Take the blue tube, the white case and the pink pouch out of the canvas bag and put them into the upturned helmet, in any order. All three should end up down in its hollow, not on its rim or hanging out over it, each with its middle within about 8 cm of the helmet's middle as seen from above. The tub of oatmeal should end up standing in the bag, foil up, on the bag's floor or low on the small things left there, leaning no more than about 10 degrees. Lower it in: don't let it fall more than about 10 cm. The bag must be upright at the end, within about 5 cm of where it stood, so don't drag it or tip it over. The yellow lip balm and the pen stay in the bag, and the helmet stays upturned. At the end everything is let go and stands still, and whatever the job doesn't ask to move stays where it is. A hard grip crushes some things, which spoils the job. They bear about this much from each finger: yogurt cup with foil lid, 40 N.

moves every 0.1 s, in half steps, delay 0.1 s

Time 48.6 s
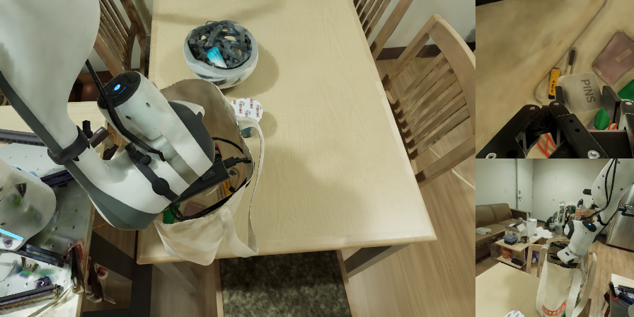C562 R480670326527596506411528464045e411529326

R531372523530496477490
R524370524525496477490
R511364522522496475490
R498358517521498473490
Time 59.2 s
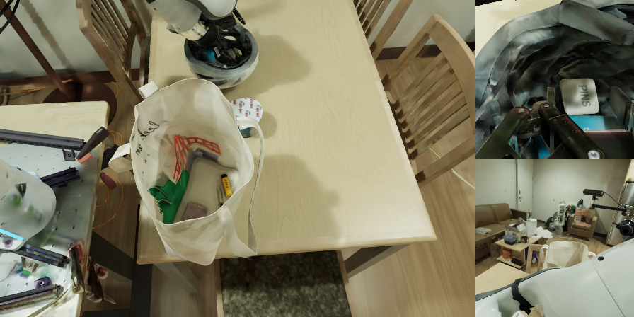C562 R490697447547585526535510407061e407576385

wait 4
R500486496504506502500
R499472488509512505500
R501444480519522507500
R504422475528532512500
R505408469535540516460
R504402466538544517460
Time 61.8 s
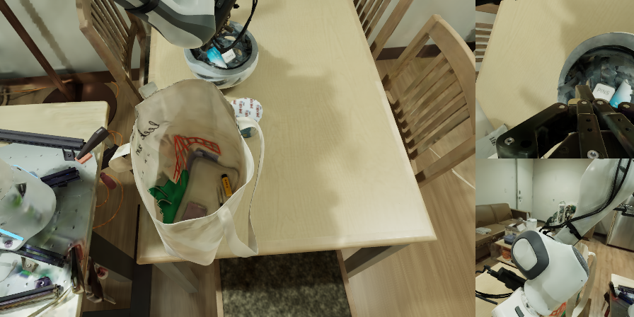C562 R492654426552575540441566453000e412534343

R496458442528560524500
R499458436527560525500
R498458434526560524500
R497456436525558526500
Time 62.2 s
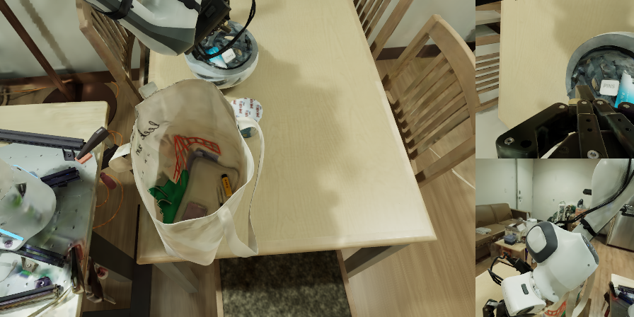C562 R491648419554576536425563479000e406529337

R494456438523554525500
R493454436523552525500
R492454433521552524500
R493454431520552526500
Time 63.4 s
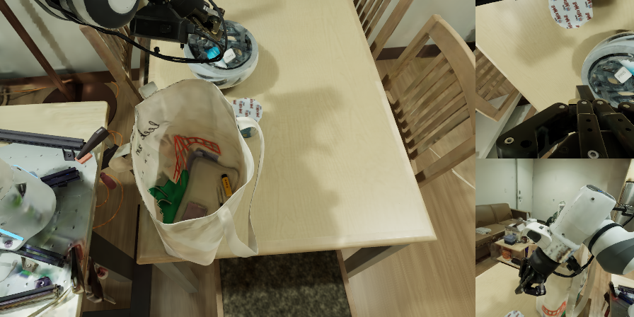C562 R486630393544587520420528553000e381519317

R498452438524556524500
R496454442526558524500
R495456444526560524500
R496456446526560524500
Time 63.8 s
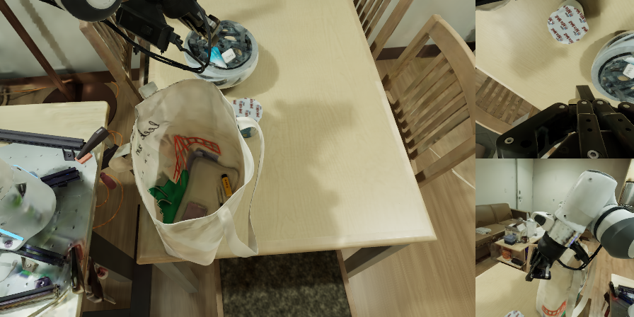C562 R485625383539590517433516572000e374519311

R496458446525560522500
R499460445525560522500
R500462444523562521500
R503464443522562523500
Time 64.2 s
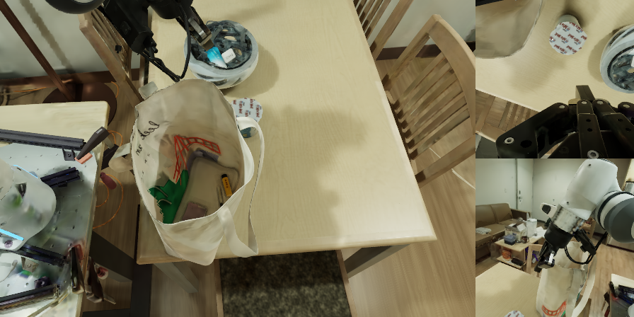C562 R482621375534593515452504588000e368519306

R504466444522564523500
R505466446522564523500
R508466446521564520500
R511466447521564520500
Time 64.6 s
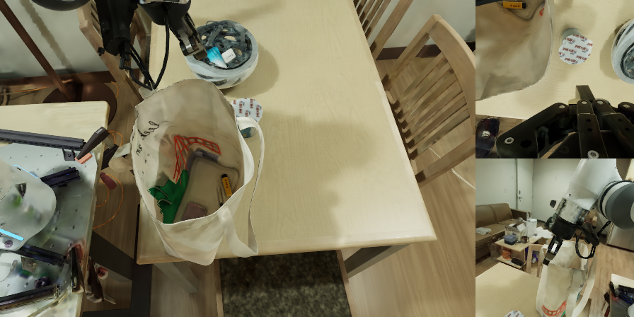C562 R479618366528595513477494597000e363520302

R511466447520564522500
R514466447520564522500e488500505
R515466445519564521500e493500510
R517466446517564520500
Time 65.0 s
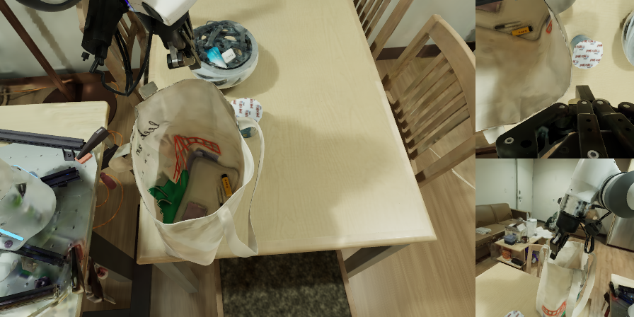C562 R478616357522597512504487599000e359521301

R516466447516566522500
R515466449514566521500
R518468448514566521500
R518468448514564521500
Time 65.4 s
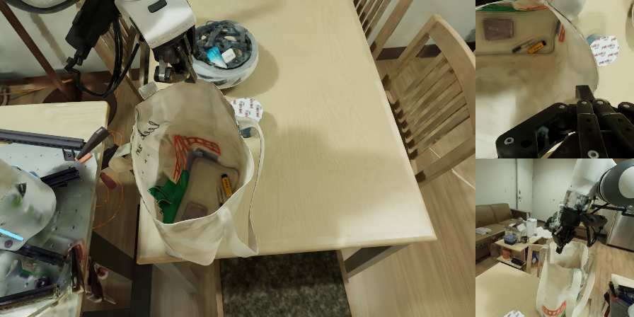C562 R476614348515598510532486594000e356521302

R518470448514564521500
R519470447512564520500
R521470446511566522500
R521472446511566522500
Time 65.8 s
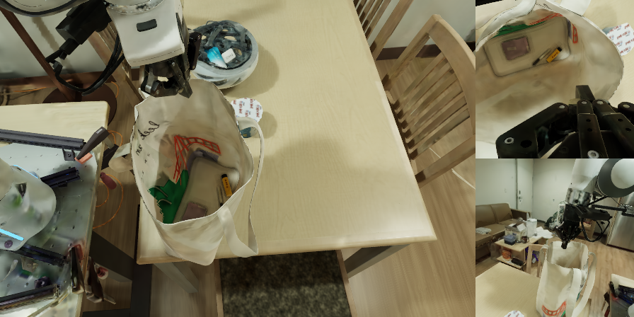C562 R474613338508599509556488582000e355521304

R524472449511564522500
R527476453510560521500
R529480465510550516500
R533482472508546515500
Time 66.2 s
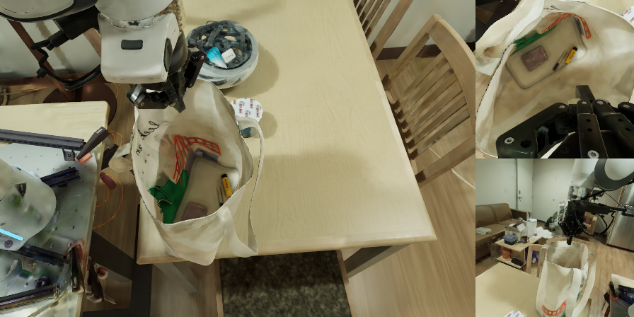C562 R473611330501600509576493564000e355521305

R532484478507540513500
R532484481507538513500
R533484483508536511500
R534484486506532510500
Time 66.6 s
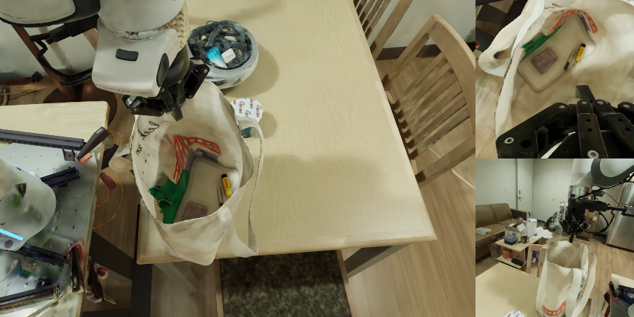C562 R472611327498600509583497555000e357521306

R535484484506530510500
R535484484506530510500
R534484486507528508500
R535486493508524506500
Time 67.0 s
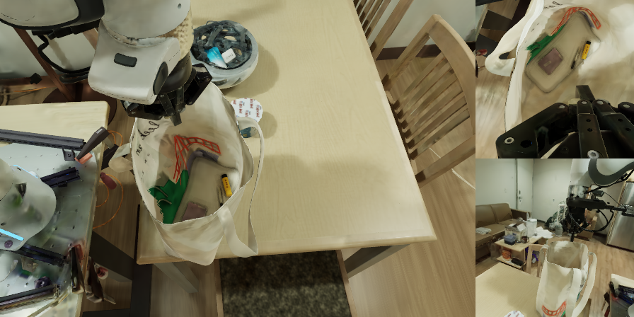C562 R472610324495599509587500549000e358520306

R535486498507520504500
R534486500507516504500
R533486501508516502500
R533486501508516502500
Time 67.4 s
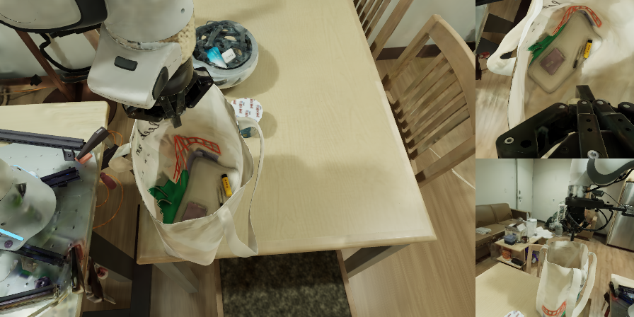C562 R473610324494599511589500545000e360520307

R531488500506512501500
R524490501504508502500
R514494503
R506496505
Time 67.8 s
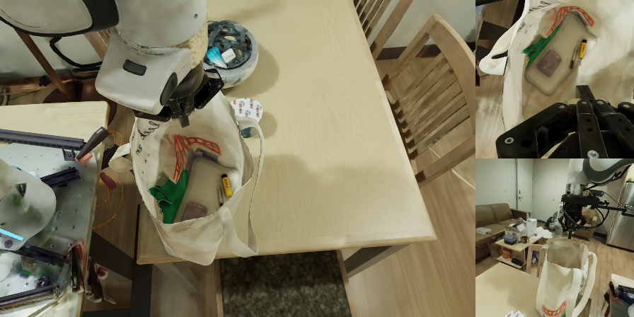C562 R477609323494599513591500540000e362520307

R500498504
R495498504
R495500502
R494500499
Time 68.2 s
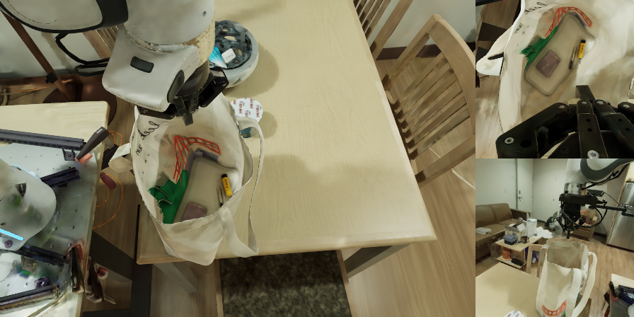C562 R477609324493599513591501541000e364519307

R495500497
R495500497
R494500499
R496500500
R496500500
R496502500
R496504500
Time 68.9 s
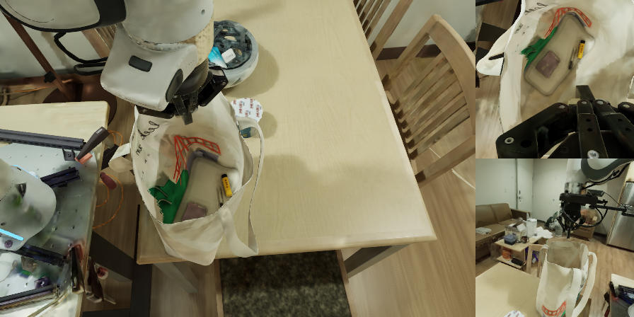C562 R477608324494599513591500541000e363520307

R496504498
hold
hold
hold
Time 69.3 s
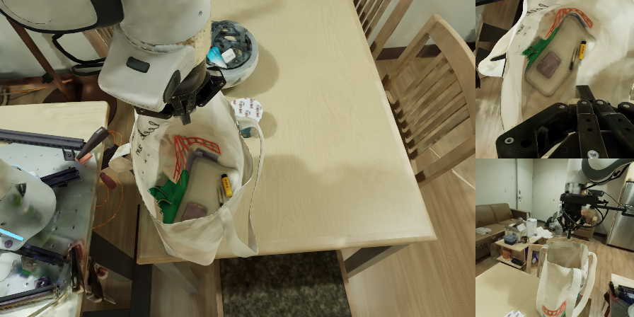C562 R476608324493599513591500541000e363520307

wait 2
R508522502503500499500
R513544505506502501500
R515572510512506504500
R517592515514508507500
R516604517516510508500
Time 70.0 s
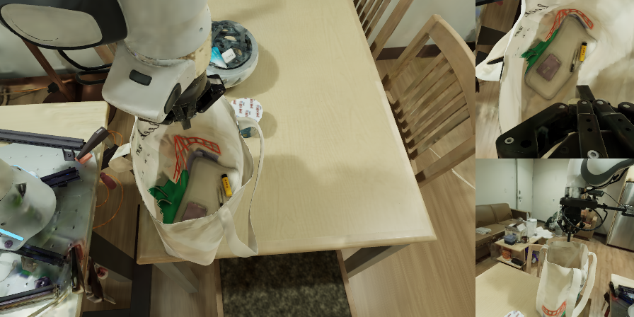C562 R476615325492598517593501538000e365519307

R518580514512506506500
R515580515513508505500
R514580516513510505500
R511588517515512506500
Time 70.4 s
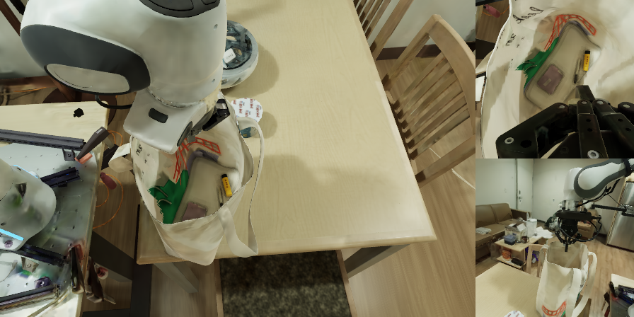C562 R476627327489597523594503533000e372519308

R510598516515514506500
R510602516515514506500
R512606515513514505500
R513608514512514506500
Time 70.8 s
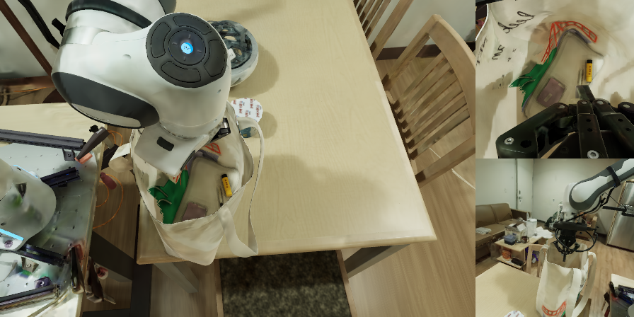C562 R476642330488594531597504525000e381519310

R514608512511514506500
R514610507508512506500
R514588503505508503500
R512586499503506504500
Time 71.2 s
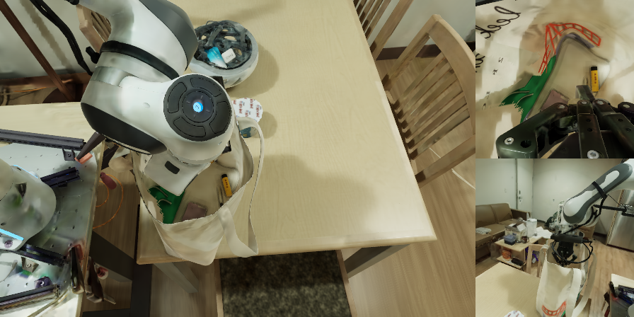C562 R475656331486592536598507519000e391520313

R511586497
R510590494501502503500
R510596489498500504500
R509600487494498503500
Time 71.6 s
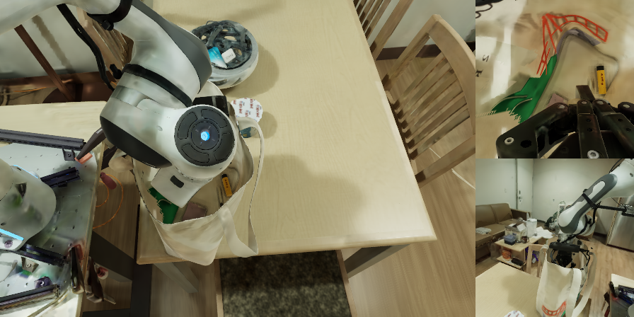C562 R474666331485592537598509518000e399523316

R511600483492496503500
R515596485488492501500
R517594484487492503500
R518586482485492503500
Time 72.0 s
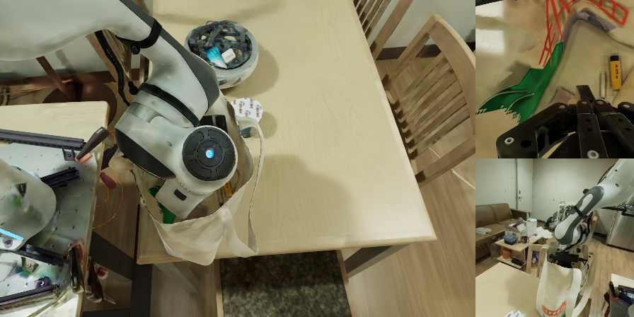C562 R473678328482593531597512520000e409526320

R516582481483492502500
R515578476481492502500
R512574472480492503500
R507570465478494504500
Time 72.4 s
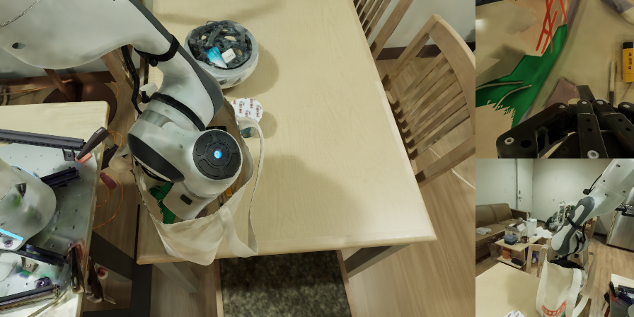C562 R472689325479595522596516522000e417531324

R505568460477496506500
R508552468482498504500
R507544465482500504500
R507538465482502504500
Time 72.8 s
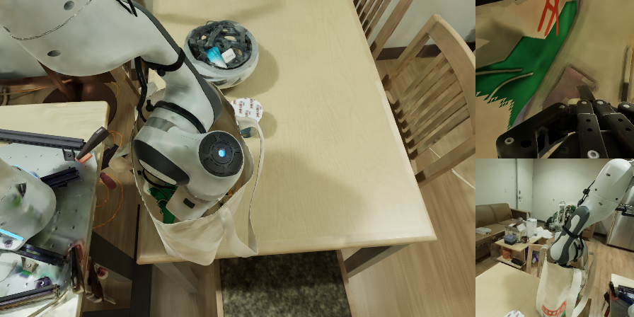C562 R471695321477596514595520522000e421535327

R505534464482502504500
R505532469484502505500e528524510
R503528472487502504500e525522508
R504526475487502503500
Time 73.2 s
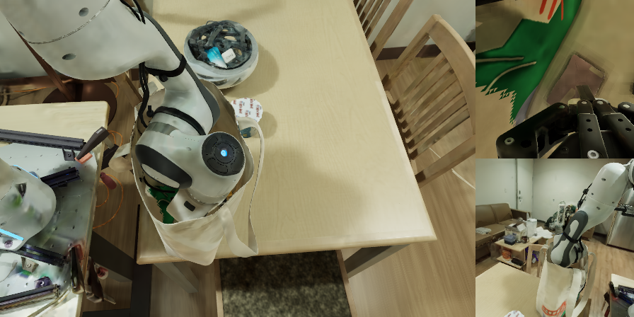C562 R469698318475596508595523521000e423537329

R504524475489502503500
R502522474489502503500
R502522474489502503500
R506518480490502502500
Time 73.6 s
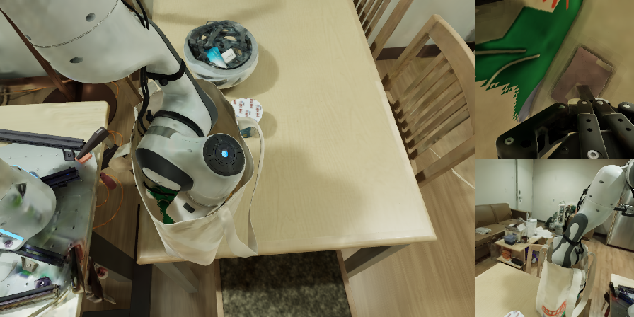C562 R468699315473596506595525520000e424538329

R507516486493500501500
R509514491493500501500
R509514491
R509512491
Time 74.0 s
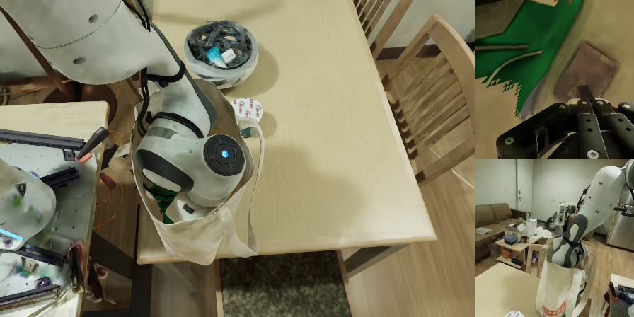C562 R468699315473596504595526519000e425538330

R510512489
R509512491
R507510495
R504506497
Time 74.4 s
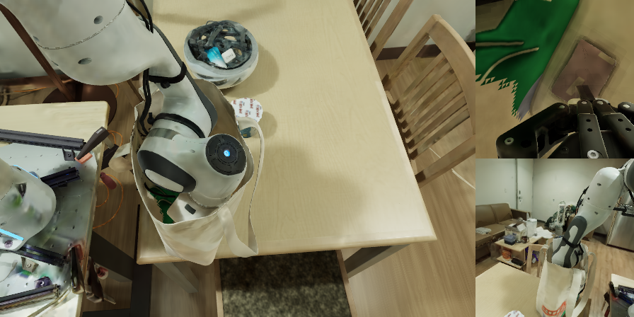C562 R469701314473596502595526519000e426539330

hold
hold
hold
R499496502
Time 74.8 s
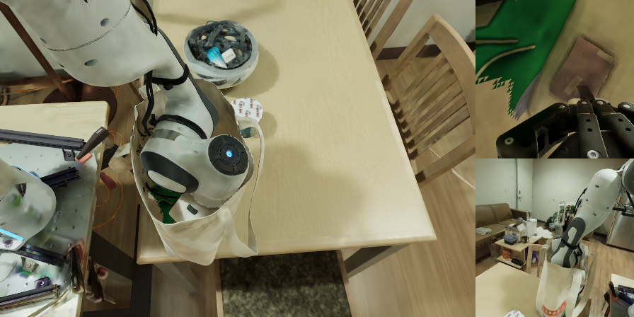C562 R470701314473596502595526518000e427540331

R499496502
R499496502
R499496502
R499496502
R499496502
R499496502
R499496502
R499496502
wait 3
R496500500
R496500500
R496500500
R495508488496502503500
R494516477492502503500
R490522463485502503500
R486528457481500506500
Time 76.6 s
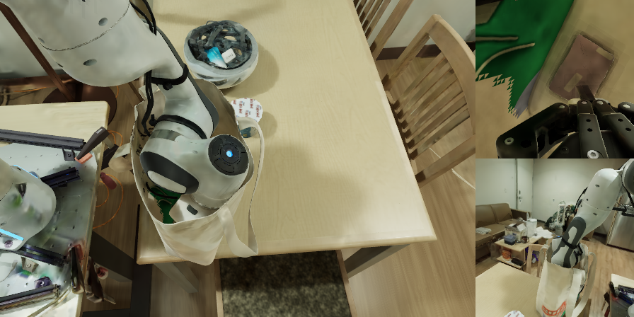C562 R469701311472596499595528517000e427540332

R487530455479500505500
R488532458479500505500
R493532461480498503500
R499532463481498502500
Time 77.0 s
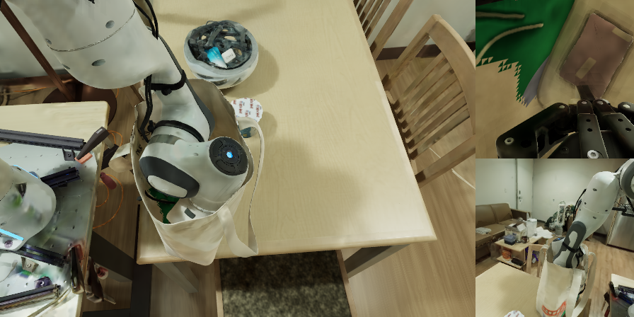C562 R466703306470595492594531514000e428542334

R501532467484498501500
R504532471485498499500
R507532474488496498500
R507530477489496499500
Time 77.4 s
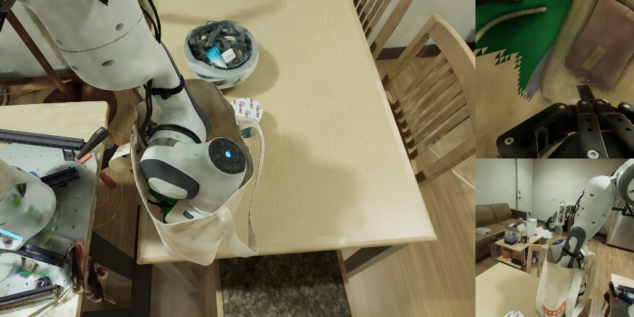C562 R465706303469594486594532513000e430545337

R510524485494494499500
R514520491496492498500
R516516495499492497500
R519514498501490498500
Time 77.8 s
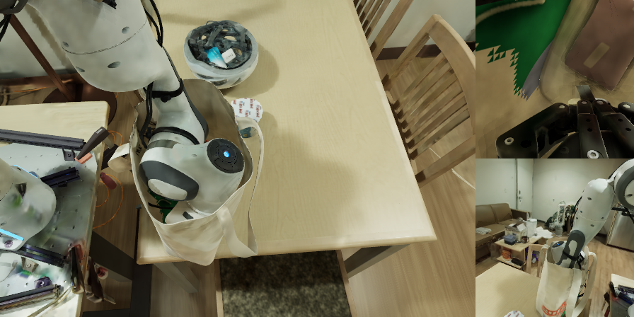C562 R466707302470594484594532514000e430546338

R518516500503488499500
R518516505505486498500
R519516507505484498500
R520516508508484497500
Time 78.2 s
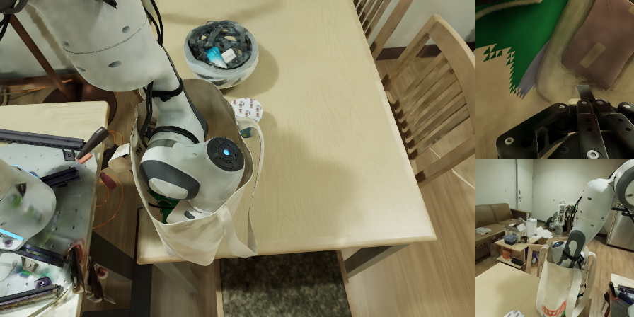C562 R467707302471594483593531517000e430546338

R520514510510482498500
R520514510510482498500
R520514513513482497500
R522512514513480497500
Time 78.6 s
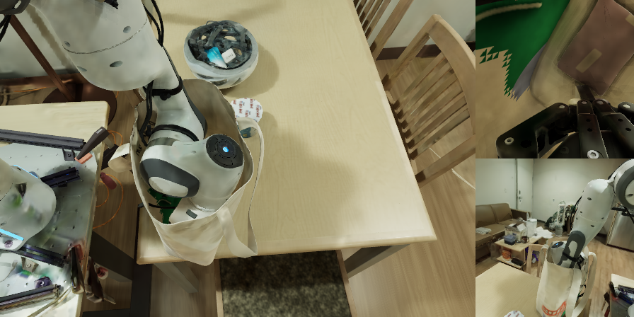C562 R468708304473595484592530524000e431546337

R522510518515480497500
R525508522518478496500
R526508529521480495500
R526508532521480495500
